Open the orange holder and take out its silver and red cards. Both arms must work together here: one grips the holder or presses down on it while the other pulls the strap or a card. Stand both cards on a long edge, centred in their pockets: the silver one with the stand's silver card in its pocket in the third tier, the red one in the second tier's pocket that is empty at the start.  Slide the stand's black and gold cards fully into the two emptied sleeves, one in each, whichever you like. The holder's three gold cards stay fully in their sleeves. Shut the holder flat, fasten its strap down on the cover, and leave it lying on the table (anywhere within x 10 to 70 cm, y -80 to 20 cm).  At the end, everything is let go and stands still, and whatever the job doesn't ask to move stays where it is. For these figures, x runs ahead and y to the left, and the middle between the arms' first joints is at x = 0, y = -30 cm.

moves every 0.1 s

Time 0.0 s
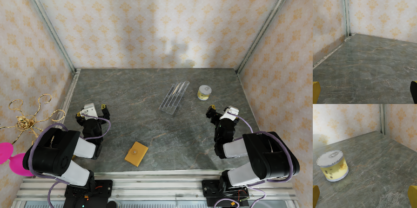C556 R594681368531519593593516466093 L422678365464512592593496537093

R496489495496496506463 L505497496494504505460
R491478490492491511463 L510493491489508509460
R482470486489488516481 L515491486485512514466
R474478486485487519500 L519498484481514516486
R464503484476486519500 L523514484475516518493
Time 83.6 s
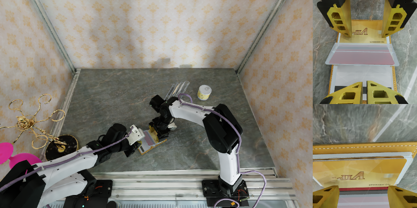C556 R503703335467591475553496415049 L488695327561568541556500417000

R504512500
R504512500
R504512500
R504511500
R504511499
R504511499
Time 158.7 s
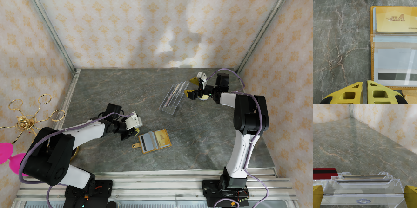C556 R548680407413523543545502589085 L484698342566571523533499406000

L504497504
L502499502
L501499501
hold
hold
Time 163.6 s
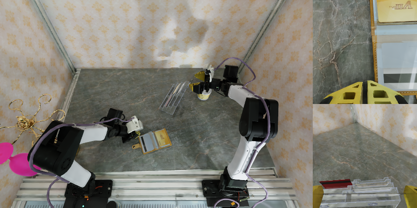C556 R552664404412527540545517588084 L484705342567570523532501405000

R502475488472506506500 L505499492
R501477484471507505500 L505499493
R500480482470508504500 L506500493
R500482482470508504500 L505500493
R498485480470508503500 L505500495
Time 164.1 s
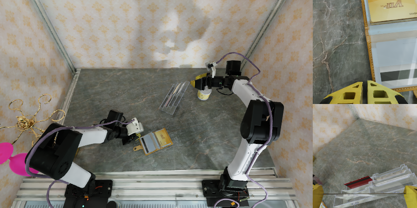C556 R552660398413535535549548573084 L485705339568570523532501405000

R497487479470508503500 L504500497
R495489478470508502500 L503500498
R494490478471509502500 L503500498
R493491477471509501500 L502490501
R491492476471509501500 L501479504
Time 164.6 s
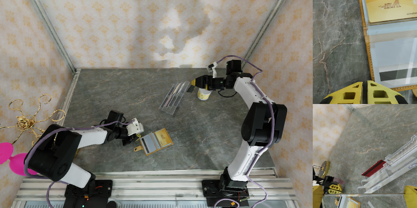C556 R552660391415545529553571546084 L485705338567570523532500405000

R490493475471509500500 L505474496500497499500
R490494475472509499500 L510471491502494497500
R490495474472510498500 L514477484503492496500
R490496474473510498500 L513488477501490497500
R490498473473511497500 L512495478501487497500
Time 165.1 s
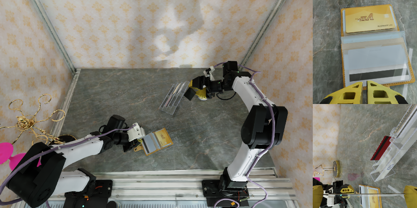C556 R549662382418554521557581514084 L489699327568570523534499406000

R490501472472511497500 L514493484504486495500
R490506470471511496500 L511489499505487495500
R490510468469512496500 L508486513506488495500
R490513467469512495500 L506484521506490495500
R490514466469513494500 L506485518506493496500
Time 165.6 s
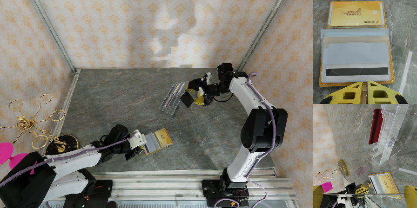C556 R545665374423562512560578481084 L490700322566569528542497409000

R490513466470513493500 L506486515506495496500
R491513466471514492500 L506486514506496496500
R491513467471514491500 L506487512506498497500
R491514467471515490500 L505489509505499497500
R491515467472515489500 L504492506503500498500
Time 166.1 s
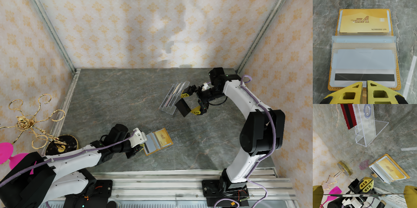C556 R541670363429570501560562449084 L491698324566567533545500411000

R492516467472515488500 L503494504
R493516467472516487500 L503496502
R493516468473516486500 L502496502
R493517468473517485500 L502496502
R494517468474517484500 L502497501
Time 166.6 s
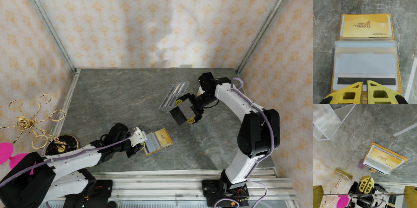C556 R535676354438578489557535426084 L492697325567566534545501411000

R494517469474518483500 L500499500
R495518469474518482500
R495519471476517482500
R495523472478516482500
R495527475482512486500
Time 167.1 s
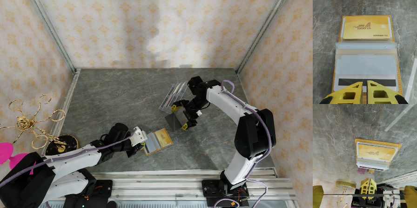C556 R530680346447583481547510412084 L492697326567565535545501411000

R494530478486508489500
R497525485491506492500 L499502499
R496524491494504493500 L499502499
R495523493496503494500 L500502499
R495523493497502495500 L500502498
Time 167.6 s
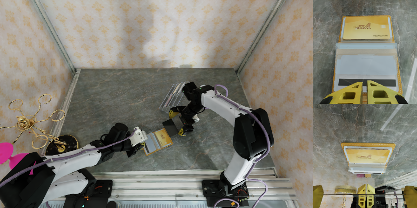C556 R527686342450584478543502410084 L492697326567565535545501411000

R497520493497502495500 L500502498
R498519495497502495500 L499502499
R498518495497502495500 L499502499
R498519494496501495500 L500502499
R498520493496501495500 L500501498
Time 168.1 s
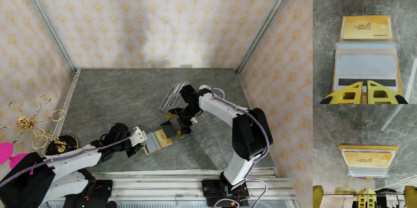C556 R525689341450584479543502410084 L492697326567565535545501411000

R499520493496501495500
R499519493496501495500
R500516493496501495500
R501514494496501495500
R503513494496501495500
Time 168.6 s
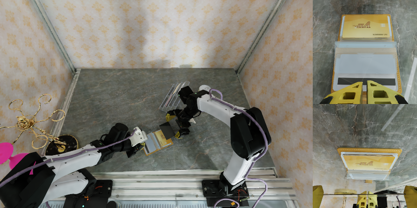C556 R524691341450584479543503410084 L492697325567566534545501411000

R503512494496501495500
R503512493496501495500
R503512493496501495500
R503511494496501495500
R502507496498501497500
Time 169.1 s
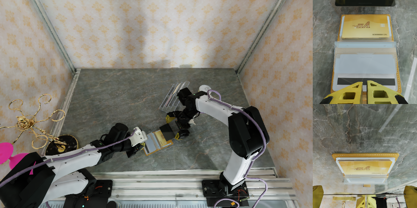C556 R524694340453585477542499409084 L492697325567566534545501411000

R502503498
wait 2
R500498500
R500498500
R500498500
R500498500
R500498500
R500498500
R500498500
R500498500
R500498500
R500498500
R499498500
R499498501
R499498501
R499498500
R497502500 L503506501
R495507500 L505511503
R492511499 L507516504
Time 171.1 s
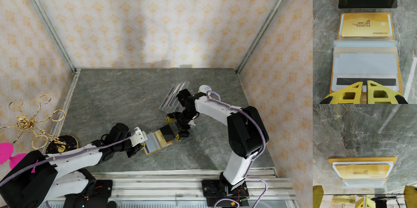C556 R524695339454585476542498409084 L492699326567567533545500411000

R490513499500499500500 L509518504
R489514499 L508515503
R489515499 L505513502503500498500
R492516499 L502510501
R493517498497501498500 L499510499
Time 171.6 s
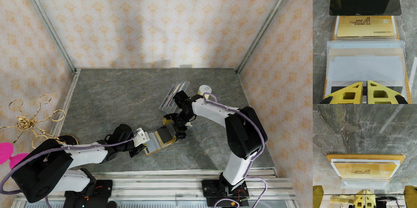C556 R521697338453585478544501410084 L494703327568566533543501410000

R494517498497501498500 L498510497
R493517497497501498500 L497512495
R495516497497501498500 L496512495
R497515499497501498500 L495513494
R499514500497501498500 L494515493
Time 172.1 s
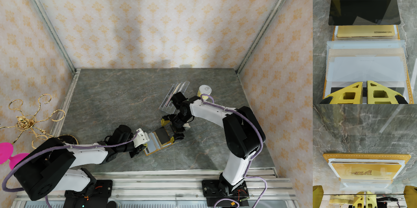C556 R518698337452585478544501410084 L495703327569564534544502410000

R500513500497501498500 L494515493
R500513499497501498500 L494515493498499502500
R500512499497501498500 L494515492497499503500
R501510499497501498500 L493515492497499503500
R501506499 L493515492497499503500
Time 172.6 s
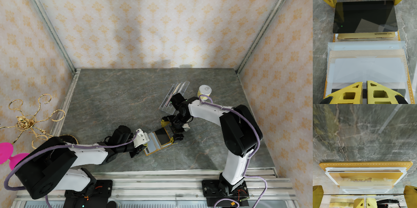C556 R518701337453585476543498410084 L495703327570563535544503410000

R500502500 L493515492497499503500
L493515492496499504500
L493515492496499504500
L493515492495499504500
L493514492495499505500
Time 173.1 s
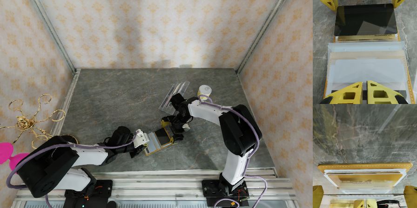C556 R518701337454585476543497410084 L495703327570561536544503410000

L492515492495499505500
L492515492495499505500
L492515492495499505500
R497500499 L492514492495499505500
R495501498 L492514492495499505500
R495501498 L492514492495499505500
R495501498 L492514492495499505500
R495501499 L492514492495499505500
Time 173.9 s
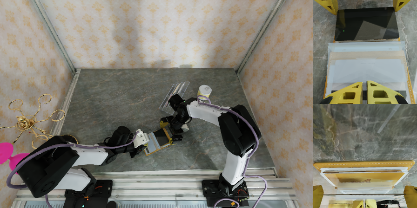C556 R517702336454585475543497410084 L495703327571561536544503410000

R495501498 L492514492495499505500
R495501498 L492514492495499505500
R497501499 L492514492495499505500
R498501499 L492514492495499505500
L492514492495499505500
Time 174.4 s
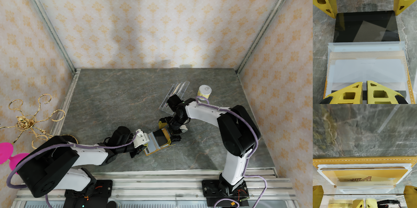C556 R515702336454585476543497410084 L495703327571561536544503410000

L492514492495499505500
L492514492495499505500
L492514492495499505500
L492514492495499505500
L492514492495499505500
L492514492495499505500
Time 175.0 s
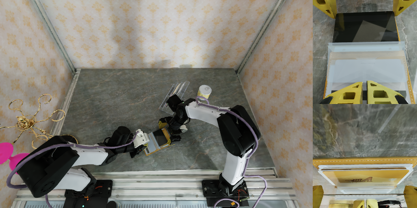C556 R515702336454585476542498410084 L495703327571561536544503410000

R499500498 L492514492495499505500
R499498498 L492514492495499505500
R499496499 L492514492495499505500
R500495499 L492514492495499505500
R500494499 L492514492495499505500
R500494500 L492514492495499505500
R500494499 L492514492495499505500
R500494500 L492514492495499505500
R500494500 L492514492495499505500
R500494500 L492514492495499505500
R500494500 L492514492495499505500
R500494500 L492514492495499505500
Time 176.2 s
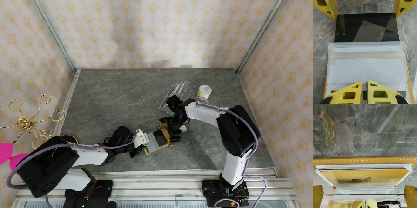C556 R515702335454586476543497410084 L495703327571561536544503410000

R500494500 L492514492495499505500
R499494500 L492514492495499505500
R499494501 L492514492495499505500
R498494502 L492514492495499505500
R498494502 L492514492495499505500
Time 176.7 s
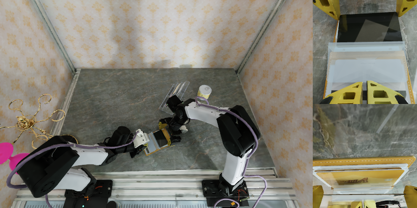C556 R515702335455586475542496410084 L495703327571561536544503410000

R498494502 L492514492495499505500
R498494502 L492514492495499505500
R497495502 L492514492495499505500
R497495502 L492514492495499505500
R497496501 L492514492495499505500
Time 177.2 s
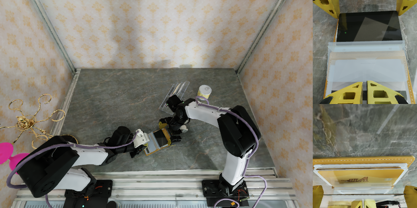C556 R516701335456586475542496410084 L495703328571561537544503410000

R497497501 L492515492495499505500
R497497501 L492515492496499506500
R497498501 L492515492495500506500
R498498501 L492515492495500506500
R498498501 L492515491495500505500
R498499501 L492515492495500505500
R498499501 L492515491495500505500
R498499501 L492515491495500505500
R499500501 L492515491495500505500
R499501501 L492515491495500506500
R502501503 L492515491495500506500
R504500504 L492515492495500505500
R503500503 L492515491495500505500
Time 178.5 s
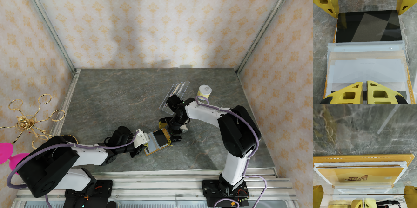C556 R516701335455586476543497410084 L495703328571561537544503410000

R502500502 L492515491495500506500
R502500502 L491515491495500506500
R502500502 L491515491495500506500
R502500502 L492515491495500505500
R502501501 L492514491495500505500
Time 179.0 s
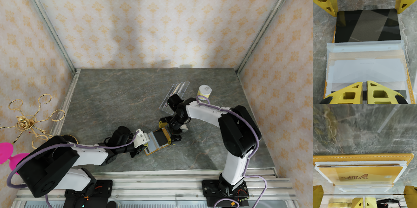C556 R516701336454585476543497410084 L495703328571560537544503410000

R502501500 L492515491495500506500
R502502500 L491515491495500506500
R502502500 L491515491495500506500
R501502499 L491515491495500506500
R502503499 L492513492496500505500
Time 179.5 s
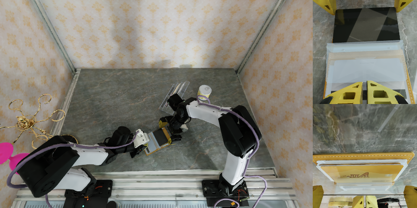C556 R516700336453585476543498410084 L495703328571561537544503410000

R502503499 L492513492496499505500
R502503499 L492513492496499505500
R502503499 L493513492496500505500
R502503499 L493513492495500504500
R502503499 L493513492495500504500
R502503499 L493513492495500504500
R502503499 L493513493496500505500
R502502499 L492513493496500505500
R502502499 L492513493496500505500
R502502499 L493513492495500504500
R501502499 L493513492495500504500
R501502499 L492513493496499505500
R501502499 L493513493496500505500
R501502499 L492513492496500505500
R500502500 L493513492495500504500
R499502501500499499500 L493513492495500504500
R498502500 L493513492495500504500
R496502499 L493513493496500505500
R495503499 L492513493496500505500
R495503500 L492513493496499505500
R493503499 L493513492495500504500
R492503499 L493512492495500504500
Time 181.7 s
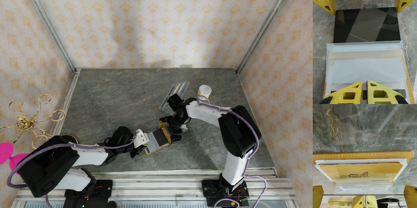C556 R515700336454585476543498410084 L495703328570561537544503410000

R493503499 L493513492495500504500
R494503500 L492513493496500505500
R494503500 L492513493496500505500
R494503500 L493513493496500504500
R494503500 L493512493496499504500
R495503500 L492513493495499504500
